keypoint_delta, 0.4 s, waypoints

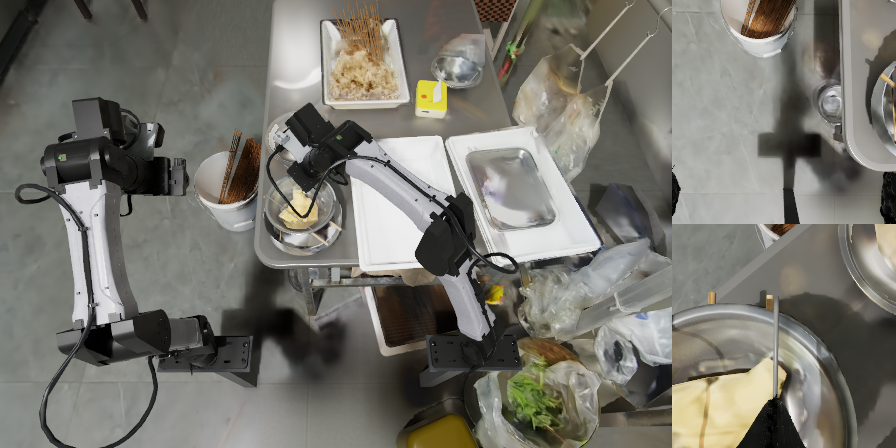R -81 770 535, -39 86 32, 64 0 77, 1. L -339 645 435, 2 88 47, 100 -2 0, 94. Camera 952, 0 88 47, 100 0 0

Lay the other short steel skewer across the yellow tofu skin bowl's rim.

R496522505509506496504506489 L500500500
